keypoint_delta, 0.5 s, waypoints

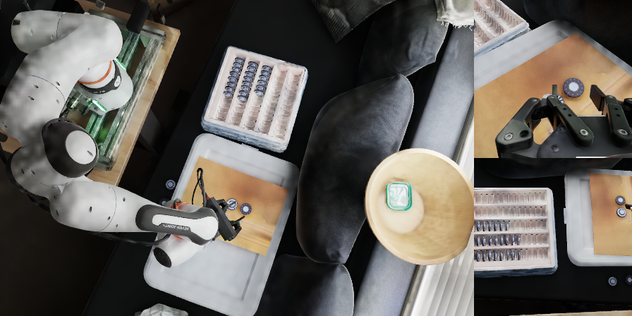R 0 1324 109, 60 68 42, 52 6 -85, 53. Camera 1200, 0 98 22, 100 0 0

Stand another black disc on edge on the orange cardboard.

R502496493508501494501499500
